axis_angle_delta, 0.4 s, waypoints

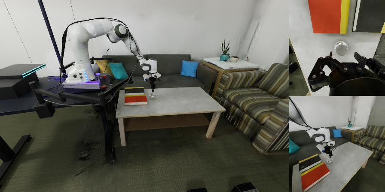R 631 99 107, 0 -1 -100, 19 98 -1, 89. Camera 193 -1077 744, 24 83 -50, 96 -28 0

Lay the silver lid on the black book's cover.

position: 0.5 -0.2 -4.6; rotation: 0.98 -0.20 -0.09 0.1
